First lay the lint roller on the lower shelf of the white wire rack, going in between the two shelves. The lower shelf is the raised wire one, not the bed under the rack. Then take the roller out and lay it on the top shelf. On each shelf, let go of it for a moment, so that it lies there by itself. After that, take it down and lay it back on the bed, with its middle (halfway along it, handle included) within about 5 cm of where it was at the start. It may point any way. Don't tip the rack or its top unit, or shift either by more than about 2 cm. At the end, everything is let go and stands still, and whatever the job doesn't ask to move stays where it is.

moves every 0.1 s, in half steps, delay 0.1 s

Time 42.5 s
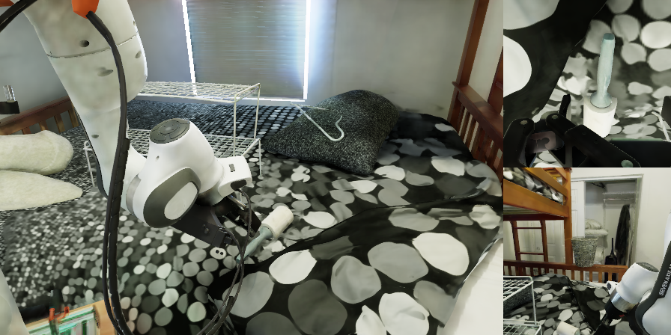C528 R486626411525589537418500557088e436483336

R502502504
R502502504
R502502504
R502502504
R502502504
R502500504
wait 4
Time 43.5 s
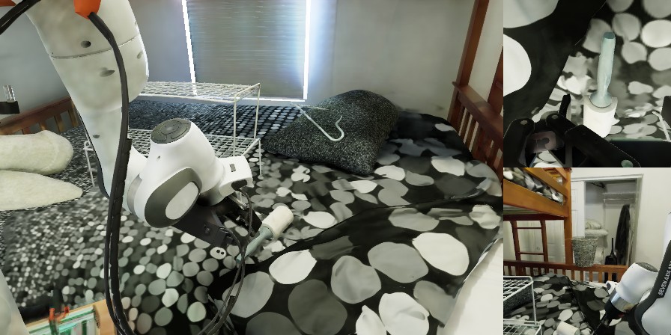C528 R486626411525589538418499557088e436483337

hold
hold
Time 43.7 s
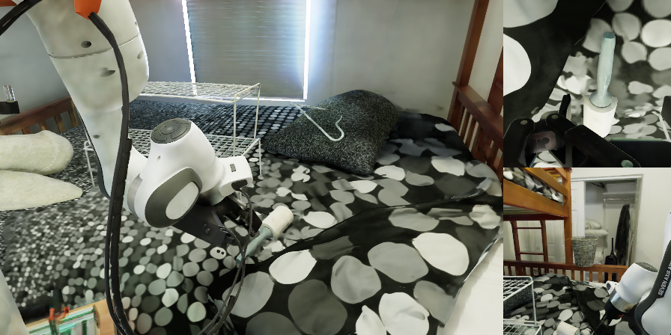C528 R486626411525589538418499557088e436483337

done
